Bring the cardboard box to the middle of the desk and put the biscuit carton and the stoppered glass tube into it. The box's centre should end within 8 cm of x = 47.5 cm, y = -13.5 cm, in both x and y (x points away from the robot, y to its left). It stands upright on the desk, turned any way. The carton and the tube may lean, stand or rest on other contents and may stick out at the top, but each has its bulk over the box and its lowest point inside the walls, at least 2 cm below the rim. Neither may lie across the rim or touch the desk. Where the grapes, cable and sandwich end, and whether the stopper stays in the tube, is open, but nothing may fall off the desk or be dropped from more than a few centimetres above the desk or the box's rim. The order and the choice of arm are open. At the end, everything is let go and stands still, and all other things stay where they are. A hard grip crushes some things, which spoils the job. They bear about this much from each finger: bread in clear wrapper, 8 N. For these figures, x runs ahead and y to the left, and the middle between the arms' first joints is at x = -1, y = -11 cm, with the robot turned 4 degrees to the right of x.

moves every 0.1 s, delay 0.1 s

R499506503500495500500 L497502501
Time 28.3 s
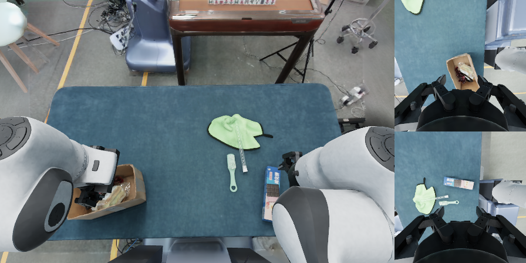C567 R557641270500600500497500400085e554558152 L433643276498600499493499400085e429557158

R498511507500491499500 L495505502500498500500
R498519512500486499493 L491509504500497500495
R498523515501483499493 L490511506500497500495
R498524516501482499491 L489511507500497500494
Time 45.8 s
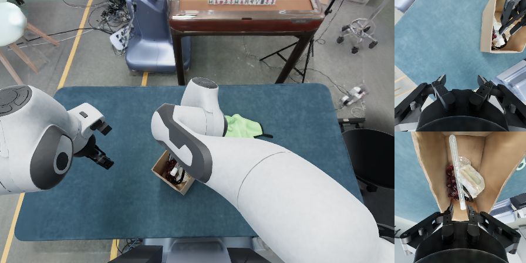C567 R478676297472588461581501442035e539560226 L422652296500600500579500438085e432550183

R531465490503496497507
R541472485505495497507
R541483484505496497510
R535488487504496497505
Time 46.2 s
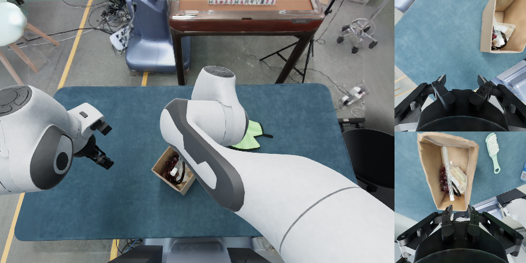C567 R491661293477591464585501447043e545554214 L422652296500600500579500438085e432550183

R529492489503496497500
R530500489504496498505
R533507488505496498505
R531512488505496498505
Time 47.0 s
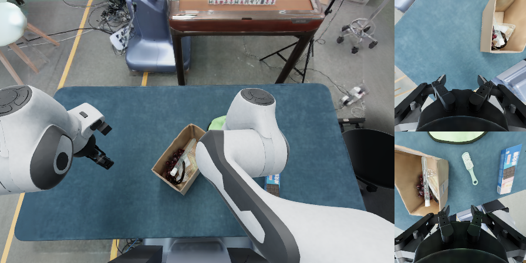C567 R517666284486595473590501456058e552550198 L422652296500600500579500438085e432550183

R518510494503497499505
R523513493504496499505
R531520489505497498500
R520513492503498499500
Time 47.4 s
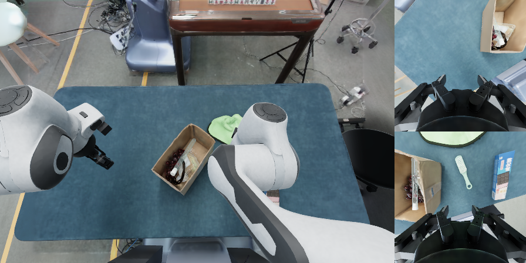C567 R526672280489597477592501460062e554550194 L422652296500600500579500438085e432550183

R517510494503497499505
R523512494504497499505
R532520489505497498500
R520513492503498499500
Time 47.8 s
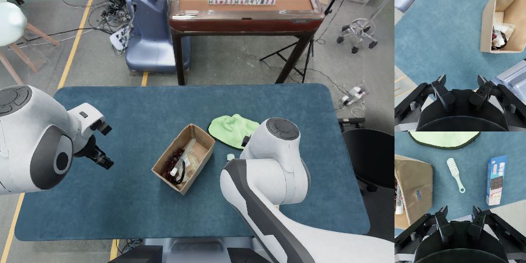C567 R536678277491598482593502464067e556549191 L422652296500600500579500438085e432550183

R516510495503497498505
R523512494504496498505
R532520489505497498500
R520513492503498499500
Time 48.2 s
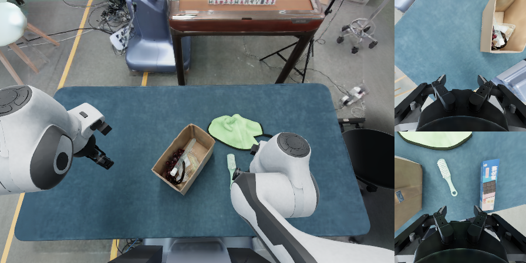C567 R543682275494599486595501468072e557549189 L422652296500600500579500438085e432550183

R517510495503497499505
R522512494503496499505
R532520489504497498500
R520513492503498499500
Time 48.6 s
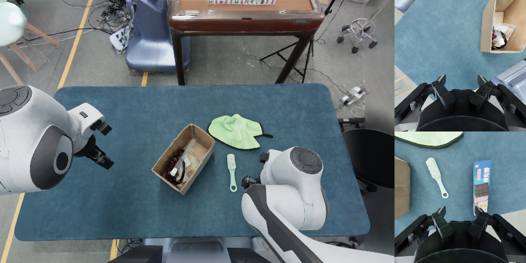C567 R554690271496599491596501472077e558549188 L422652296500600500579500438085e432550183

R516511496503497499505
R519512495503497499505
R525516492503498498500
R519513493503498499500
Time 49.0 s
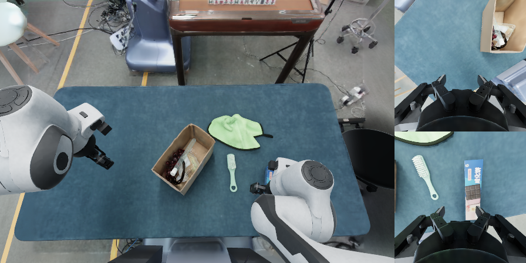C567 R561694268497600495597501476082e559549189 L422652296500600500579500438085e432550183

R510506498502498499500
R509505498
R509506498501499499500
R510506498
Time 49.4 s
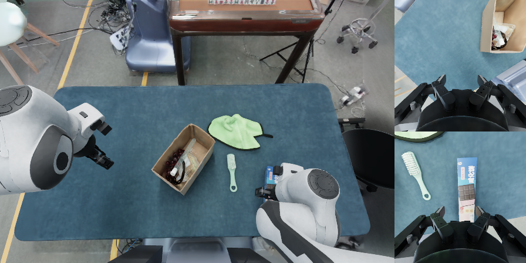C567 R567698266499600497598501478082e559549191 L422652296500600500579500438085e432550183

R508505498502499499500
R507504499
R506505498501499500500
R507505498500498500500
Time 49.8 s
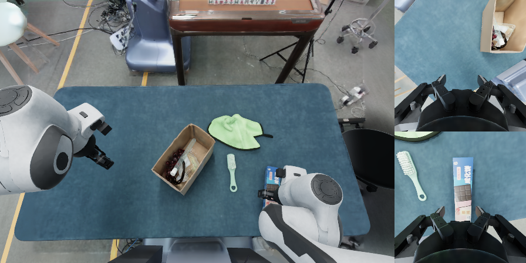C567 R570700265500600500598500479082e560550192 L422652296500600500579500438085e432550183

R506503499
R503502500
hold
hold
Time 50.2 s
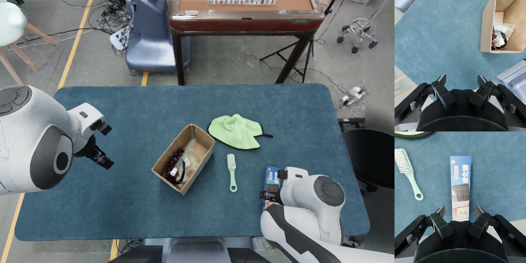C567 R572701264499600500598501480082e560550194 L422652296500600500579500438085e432550183

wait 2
R501505500
R501510500501501500500
R501515500
R499517500
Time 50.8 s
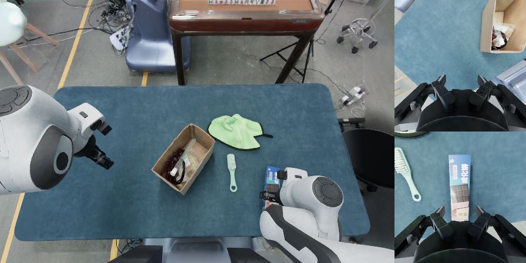C567 R572703264500600500598500480082e560550197 L422652296500600500579500438085e432550183

R499515500
R500513501
R500509501
R500508501
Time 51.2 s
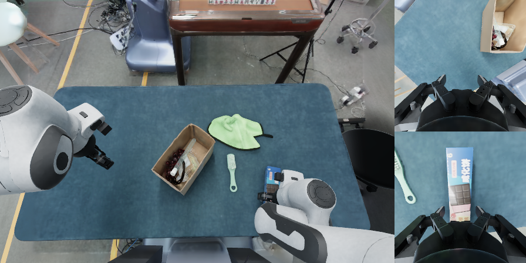C567 R572710264500600500598500480082e560552208 L422652296500600500579500438085e432550183

R499504501500500500460
R499501501500500500460
R499499501500500500460
R499500500500500500460
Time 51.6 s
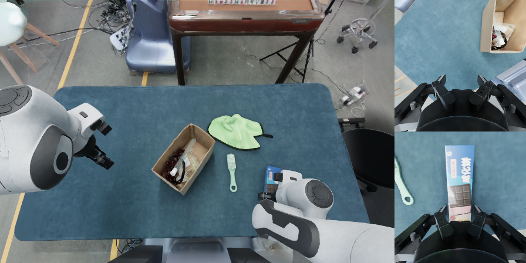C567 R572711265500600500598500480065e559552211 L422652296500600500579500438085e432550183

R499500500500501500460
R500500499500501500460
R499501500499500500460
R499501499499500500460
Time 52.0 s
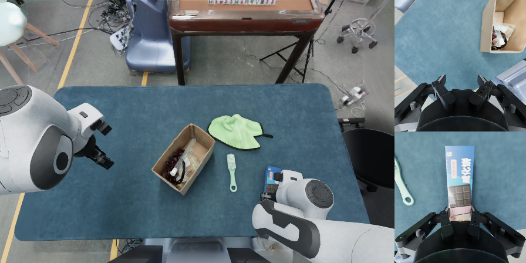C567 R573711265500600501598500479047e559552211 L422652296500600500579500438085e432550183

R499493500499500500460
R499484499
R500472500
R501466499
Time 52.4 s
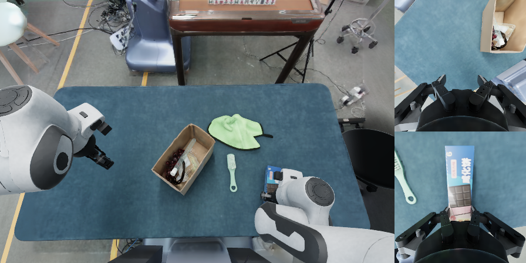C567 R572707265500600500598500480047e560551205 L422652296500600500579500438085e432550183

R501471498
R500477499
R500490499
R500497500
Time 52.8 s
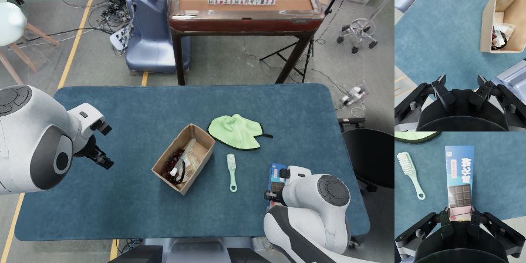C567 R572697265500600500598500479047e561550188 L422652296500600500579500438085e432550183

hold
hold
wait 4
R491491503499501500490
R481483506497502501490
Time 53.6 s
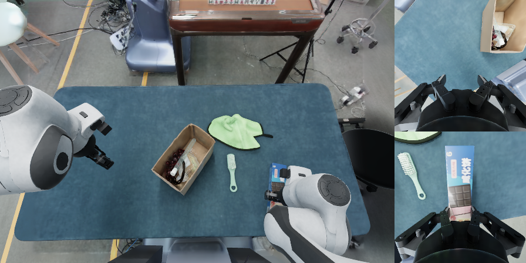C567 R572696265500600500598500479047e561550186 L422652296500600500579500438085e432550183

R466471510495504502490
R459466511493505503490
R457464512493505503490
R458464512492506503490
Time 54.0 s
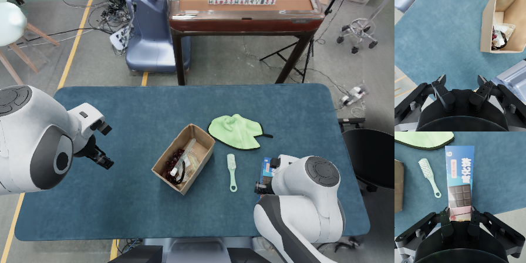C567 R560687268498600494597500474047e560550180 L422652296500600500579500438085e432550183

R459465512493506503490
R457465512492505503490
R457466512493505503490
R458466512492505503490
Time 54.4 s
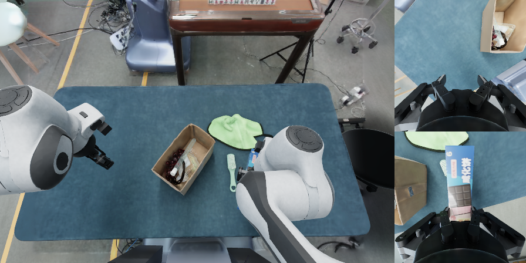C567 R540670274493598483594501465047e559550181 L422652296500600500579500438085e432550183

R459465513493505503490
R459465512492505503490
R457467513492505503490
R456470513492505503490
